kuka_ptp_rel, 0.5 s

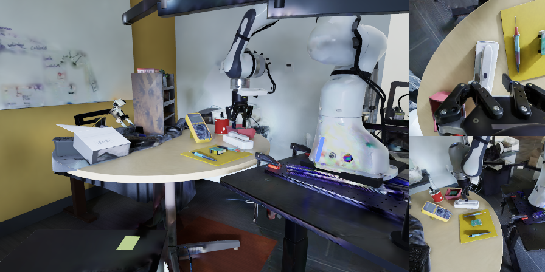R joints -9 18 -2 -137 1 154 -3, 493 -94 94, -1 1 -100, 17 98 1, 54. Camera -335 761 304, 77 -60 -21, -62 -79 -1

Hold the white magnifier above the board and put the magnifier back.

PTP_REL {A1 -0.02, A2 0.15, A3 0.00, A4 -0.01, A5 0.03, A6 0.15, A7 -0.06}
GRIP(54.1)
